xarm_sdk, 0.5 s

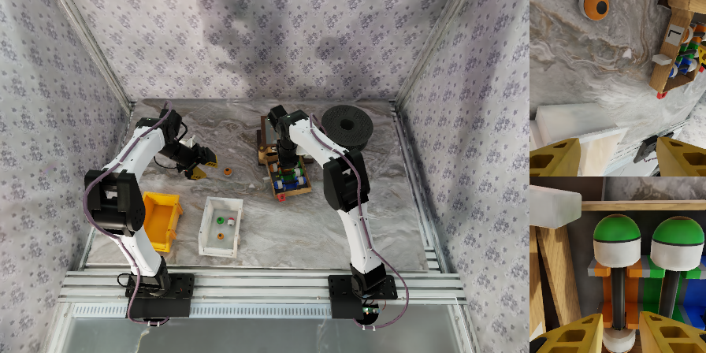R 417 -82 67, 8 2 -100, -97 -22 -9, 22. L 334 171 148, -2 -62 -79, 33 -75 57, 46. Camera -138 -15 952, 49 1 -87, 1 -100 0
right.set_servo_cartesian([416.5, -81.9, 66.6, -175.1, 0.0, -77.5])
right.set_gripper_position(200)
left.set_servo_cartesian([334.0, 171.2, 148.5, 143.9, 12.8, 14.9])
left.set_gripper_position(418)

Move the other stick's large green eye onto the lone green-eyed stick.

right.set_servo_cartesian([417.9, -82.3, 53.0, -175.1, 0.2, -77.1])
right.set_gripper_position(210)
left.set_servo_cartesian([334.0, 171.2, 148.5, 143.9, 12.7, 14.8])
left.set_gripper_position(423)
